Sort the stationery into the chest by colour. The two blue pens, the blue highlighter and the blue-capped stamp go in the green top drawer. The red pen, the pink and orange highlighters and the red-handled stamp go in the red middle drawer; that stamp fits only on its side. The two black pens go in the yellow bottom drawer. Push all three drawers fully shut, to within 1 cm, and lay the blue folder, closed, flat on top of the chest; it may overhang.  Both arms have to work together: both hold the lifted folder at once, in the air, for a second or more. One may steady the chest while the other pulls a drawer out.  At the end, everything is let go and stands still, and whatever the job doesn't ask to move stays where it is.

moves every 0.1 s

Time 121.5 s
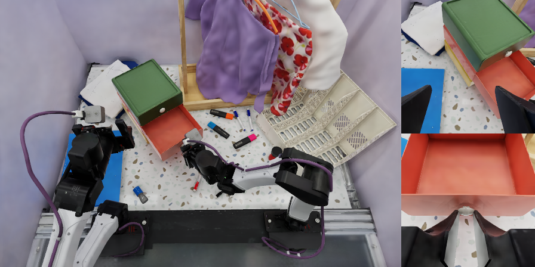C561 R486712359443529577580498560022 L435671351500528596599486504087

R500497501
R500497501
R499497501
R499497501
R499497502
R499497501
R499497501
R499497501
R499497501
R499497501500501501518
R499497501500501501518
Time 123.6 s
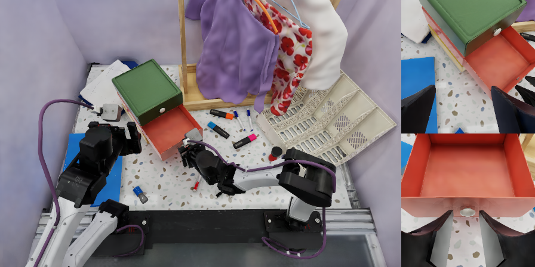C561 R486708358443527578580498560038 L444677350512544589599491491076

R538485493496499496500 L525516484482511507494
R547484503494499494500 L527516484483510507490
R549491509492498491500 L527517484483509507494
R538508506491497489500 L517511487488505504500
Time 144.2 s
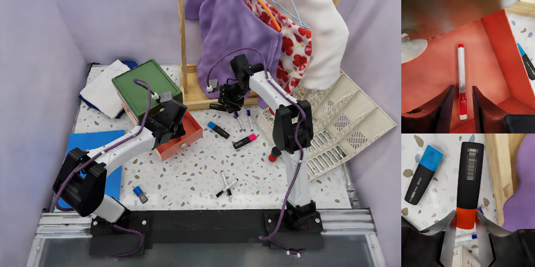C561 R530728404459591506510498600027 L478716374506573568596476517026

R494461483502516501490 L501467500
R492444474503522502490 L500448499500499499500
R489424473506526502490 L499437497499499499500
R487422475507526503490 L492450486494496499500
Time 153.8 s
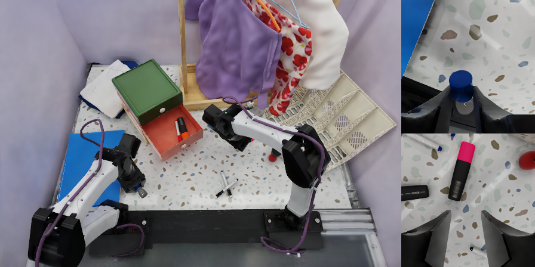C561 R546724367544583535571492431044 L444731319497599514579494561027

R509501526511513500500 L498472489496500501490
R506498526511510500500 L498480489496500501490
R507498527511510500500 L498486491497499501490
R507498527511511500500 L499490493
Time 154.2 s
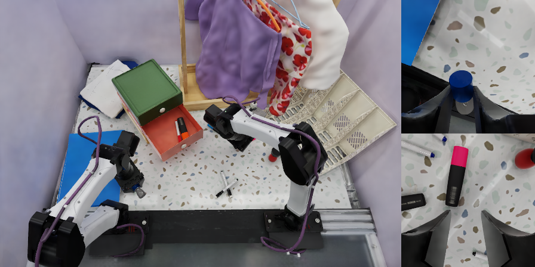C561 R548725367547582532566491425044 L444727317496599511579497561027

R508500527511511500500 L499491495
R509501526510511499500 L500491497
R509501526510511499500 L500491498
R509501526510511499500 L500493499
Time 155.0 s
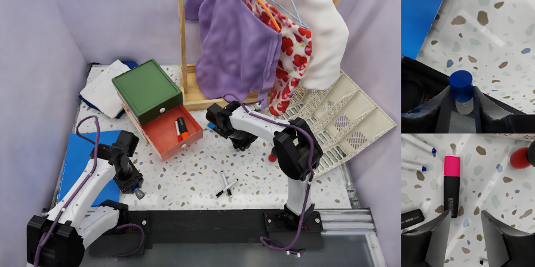C561 R552728368552581526555491417044 L443725316495599510579497562027

R502496524510503500500
R502496524510503500500
R502496521509503500500
R499498516507502500500
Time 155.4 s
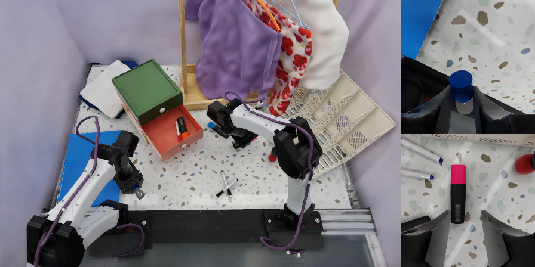C561 R553727372553580528553494416044 L443725316495599510578497562027

R498499510505500500500
R498500505
hold
hold
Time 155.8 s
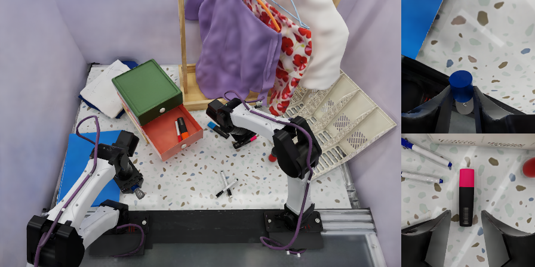C561 R552727375553578532553499415044 L443725316495599510578497562027

R500501497
R500501497
R500501497
R500501497
R501501497
R501501497
R501501497
R501501497
R500514504501500502500
R498527511503500503500
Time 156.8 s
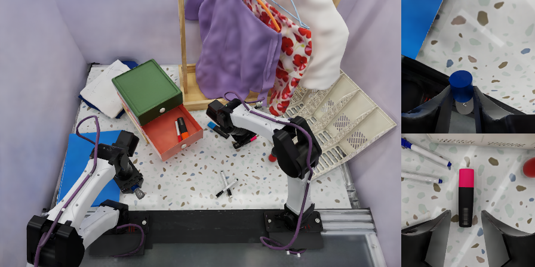C561 R553728375553578532553499415044 L443725316495599510578497562027

R496525512503499503500
R498527512502500503500
R501528510
R504526505500500501500
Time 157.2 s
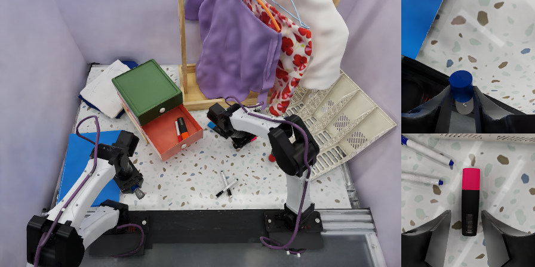C561 R553736377552579533553501415044 L443725316495599510578497562027

R505523501498500499500
R503516501
R502511502
R503508500
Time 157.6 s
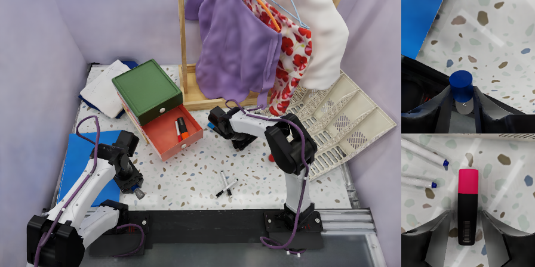C561 R554740376552579533553500415044 L443725316495599510578497562027

R503506500498501499500
R503505500
R502504501
R502502501
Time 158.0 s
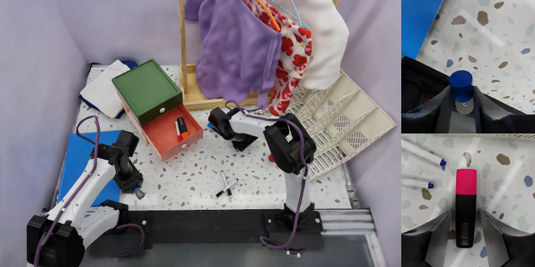C561 R554741376553579532553499415044 L443725316495599510578497562027

R502501501
R502501502499501500460
R501501501499501500460
R500500501499500500468
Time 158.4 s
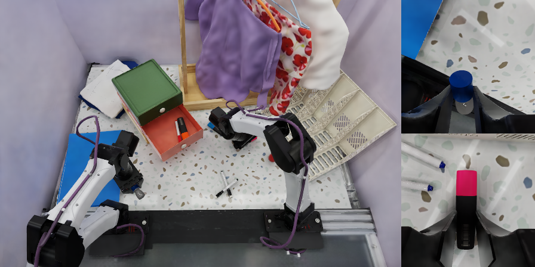C561 R555741376554578531553498415026 L443725316495599510578497562027

R499500500500500500474
R499500500500500501474
R499500500500500501474
R498491499
R496482499
R493460497
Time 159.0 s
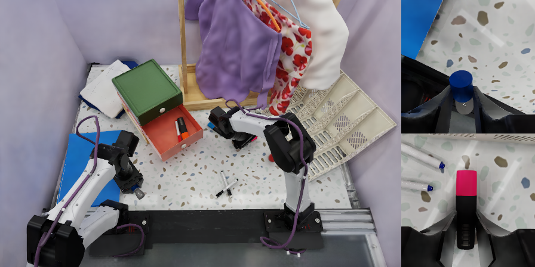C561 R555740376554578530553497415026 L443725316495599510578497562027

R489441495
R491448494
R494462492
R497480489
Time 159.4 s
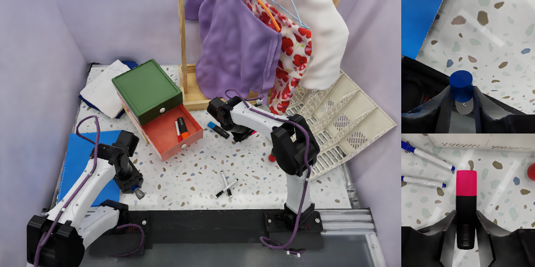C561 R553728377554578530552497415026 L443725316495599510578497562027

R497491491
R495492494
R494492495
R494492497502499502490
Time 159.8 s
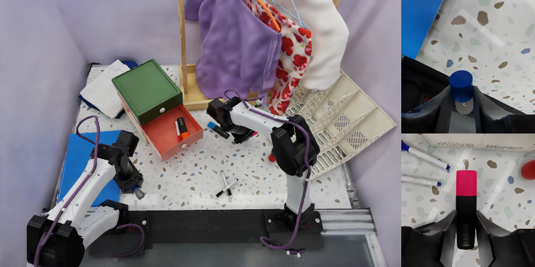C561 R553727375555578530552496415026 L443725316495599510578497562027

R496493498
R498495499
hold
hold
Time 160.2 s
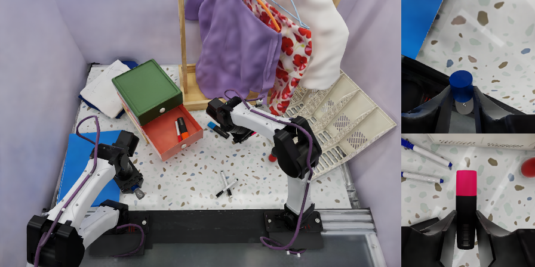C561 R552725375553579531553498415026 L443725316495599510578497562027

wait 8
R490485499500493500490
R480468497500485499490
R471452497501478499490
R467441498502474500490
R471441499504474500490
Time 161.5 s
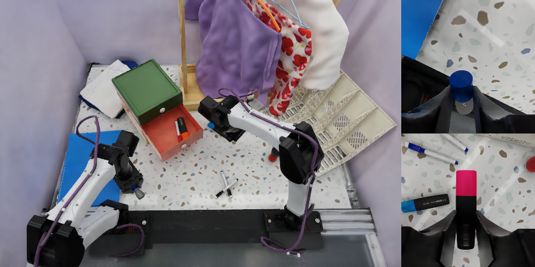C561 R543716374546579540566500425026 L443725316495599510578497562027

R475447500506475498490
R477454501508475498490
R475458504510476499490
R471463509511476500490
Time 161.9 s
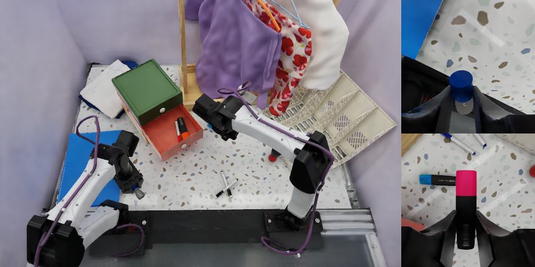C561 R534702371532578553584503445026 L443725316495599510578497562027

R467467514511477500490
R460476518509478499490
R455482520507478498490
R451489521505479497490
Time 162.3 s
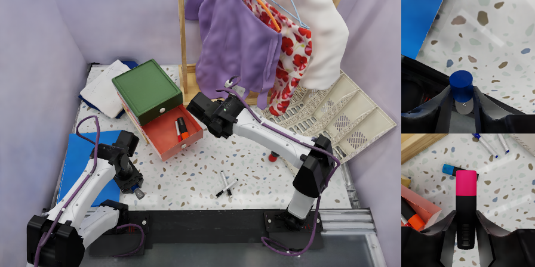C561 R523695372519576563594506465026 L443725316495599510578497562027

R448499521502479494490
R447506519500478493490
R446507517499478494490
R446505516499478495490
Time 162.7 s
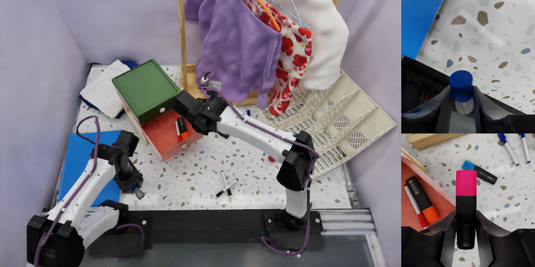C561 R510696376512576564599498484026 L443725316495599510578497562027

R445503516499478496490
R444504516499477496490
R446506514498477495490
R450508513498479495490
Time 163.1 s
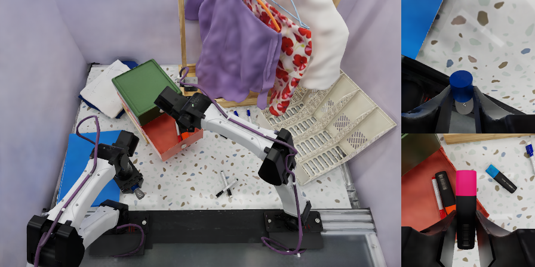C561 R494697379502577564600494504026 L443725316495599510578497562027

R455509511498481495490
R469513508498486496490
R480516506498491497490
R488520506499494498490
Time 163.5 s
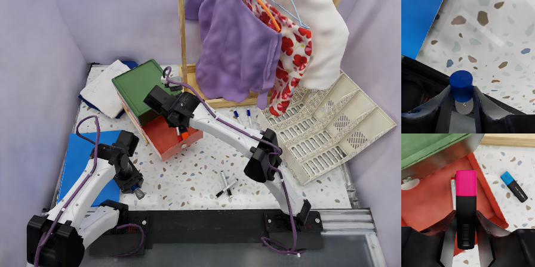C561 R486700380498578562598490516026 L443725316495599510578497562027

R489522507500496500490
R489527508
R488529509
R487520510502499503490
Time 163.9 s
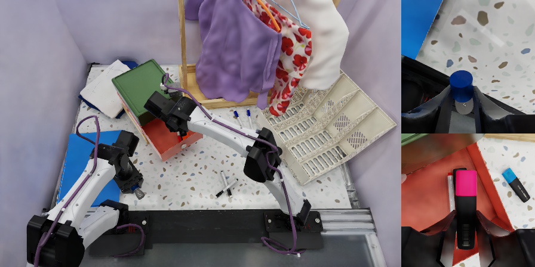C561 R486708379500580560597486519026 L443725316495599510578497562027

R486512511503499505490
R488511510504499505490
R490515509503499504490
R492512508503499504490
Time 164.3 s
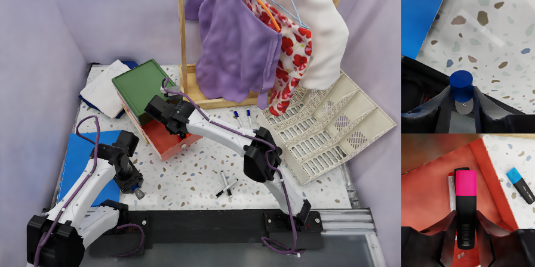C561 R486713379500580560597486519026 L443725316495599510578497562027

R491503508504499505490
R492500507504499506490
R495498506504499506490
R494494506504499506490
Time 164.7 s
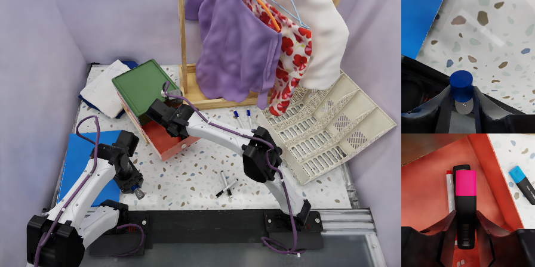C561 R487716379501580560597485519026 L443725316495599510578497562027

R493490507504499506490
R492490508504499506490
R492490508504499506515
R492490508504499506515
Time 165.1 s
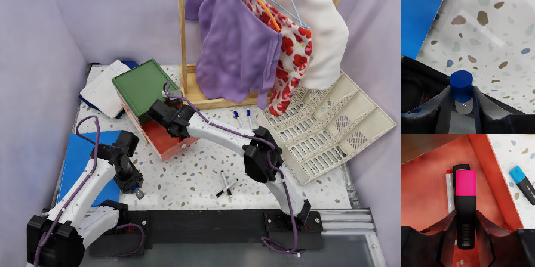C561 R487716379500580560597486519032 L443725316495599510578497562027

R492490507504499505514
R493490507503499505500
R495492506502500504500
R498496504
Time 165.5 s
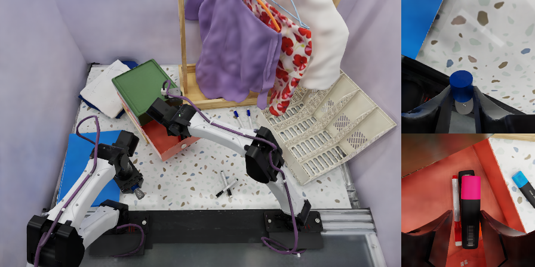C561 R484714380496578562598490519040 L443725316495599510578497562026

R499499502
hold
hold
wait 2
R501483500
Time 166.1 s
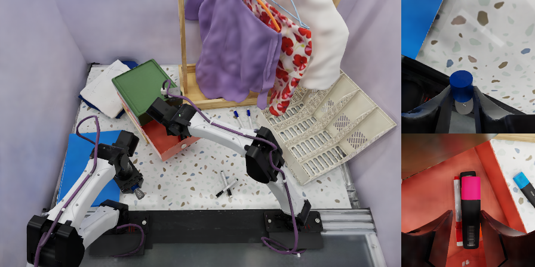C561 R484714380495578562598490519040 L443725316495599510578497562026

R501466500
R506454498499497498500
R512456496497494496500
R526482490492488488500
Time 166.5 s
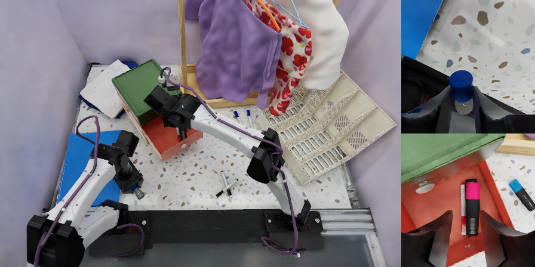C561 R482699381490576564598495521040 L443725316495599510578497562026

R536495487489483485500
R541499487488480484500
R541498487488478485500
R537498487488476486506
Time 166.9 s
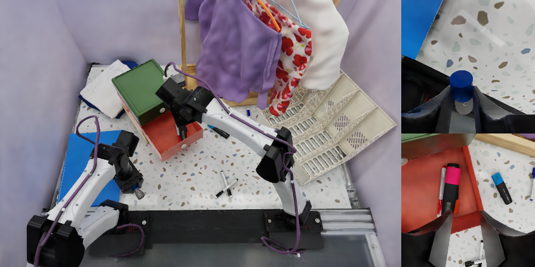C561 R493696378490583555591486539040 L443725316495599510578497562026

R535501486487475486506
R536505484487474485506
R537506484487475485500
R538507483487475486500
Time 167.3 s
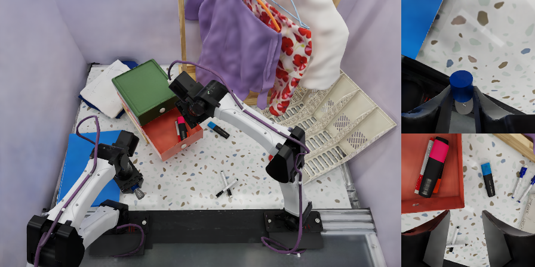C561 R502695375488589544578481559046 L443725316495599510578497562026

R538506484488476487500
R540508483488477488500
R540508483489478488500
R541510483489479489506
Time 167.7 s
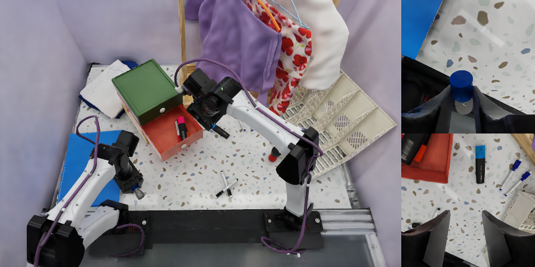C561 R513695372489593534563480575047 L443725316495599510578497562026

R541511483490480490506
R542514483490481491507
R543515483491482492500
R543516484491483493500
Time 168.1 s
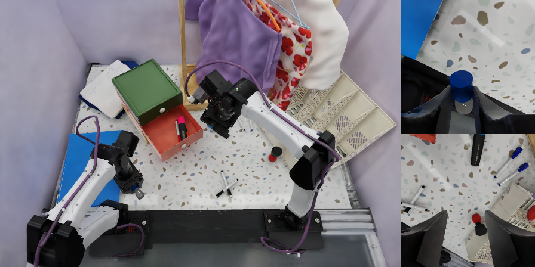C561 R526698368491596526549481585054 L443725316495599510578497562026

R542517485492484494500
R541518486493484494505
R540518487493484495505
R539518488493483495506
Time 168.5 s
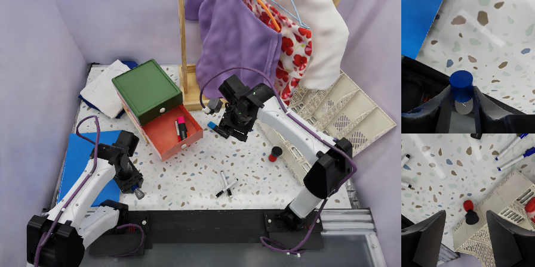C561 R541701363494598520536483592059 L443725316495599510578497562026

R539518489493482495500
R539520489492480495505
R539520488491479494500
R539520488491478494505
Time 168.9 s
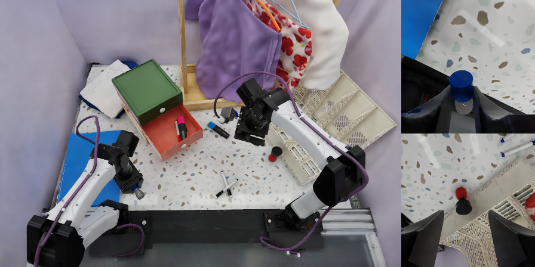C561 R554705361497599515521486597064 L443725316495599510578497562026

R539521487490476493500
R538520486489476493505
R534518486489477494500
R529517486489480494500
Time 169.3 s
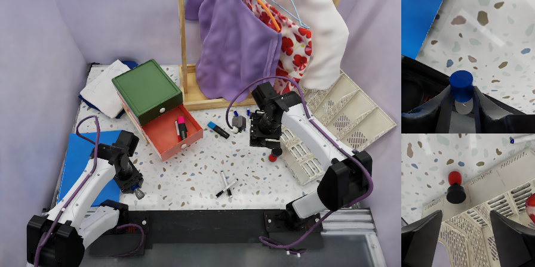C561 R565709360501599511502489599069 L443725316495599510578497562026

R519514486490485496500
R515512486490487497500
R514512486490489497500
R515512486490491497500
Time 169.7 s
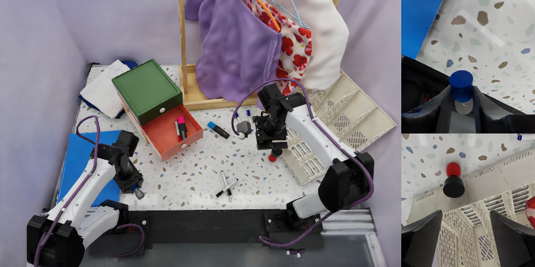C561 R570710359502600509490492599069 L443725316495599510578497562026

R514512485490492497500
R512511485490493497500
R512511485491494497500
R512511485491494497500
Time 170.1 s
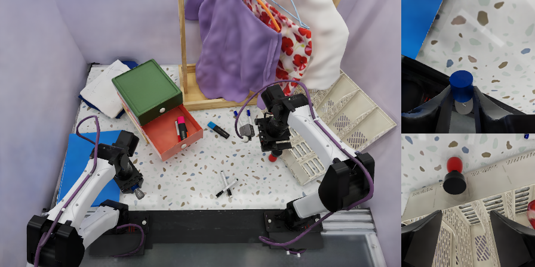C561 R573712359503600507484494599069 L443725316495599510578497562026

R513511485491495497500
R510509486491496497500
R508508487492497498500
R506508487492498498500
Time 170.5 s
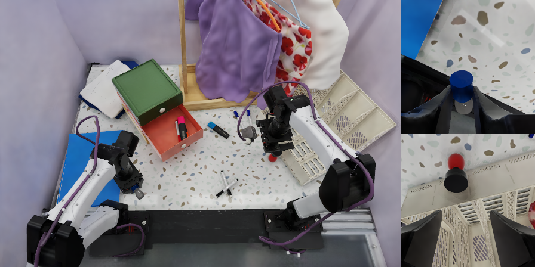C561 R574712358504600506481495598069 L443725316495599510578497562026

R505508487492499498500
R505508486492500498500
R505508486492500498500
R505507487492500498500
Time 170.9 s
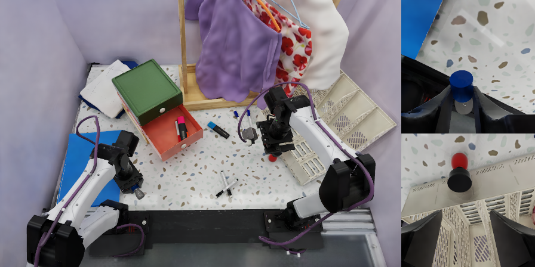C561 R575713356505600504480497598069 L443725316495599510578497562026

R503505491494500498500
R501504495496500499500
R500504498
R500503500
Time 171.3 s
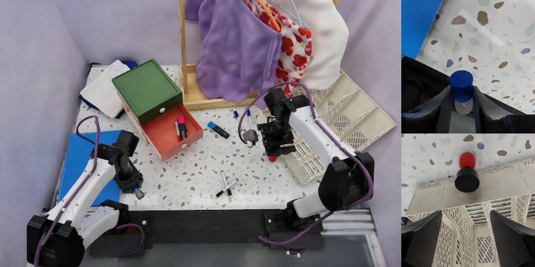C561 R576714355506600499480502598069 L443725316495599510578497562026

hold
hold
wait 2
R498510506502499501500
R497520511504497502500
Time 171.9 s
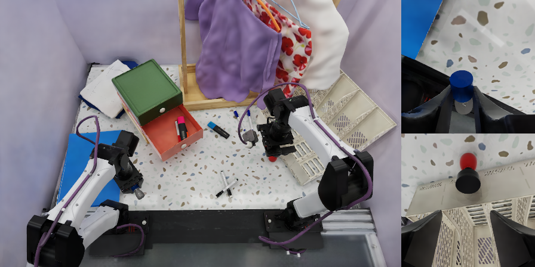C561 R576715354506600498479503598069 L443725316495599510578497562026

R498527511504497502500
R497527512505498502500
R496524512506499502500
R496522512506500502500
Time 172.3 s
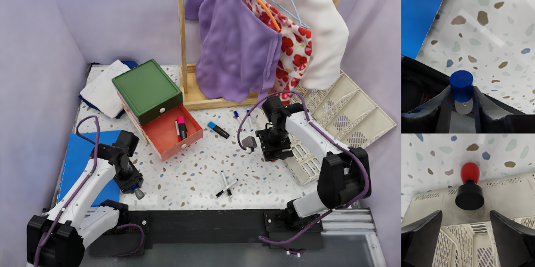C561 R577724354506600498478503597069 L443725316495599510578497562026

R496518510504500502500
R497514508503500501500
R497509508503500501500
R497507506503500501500
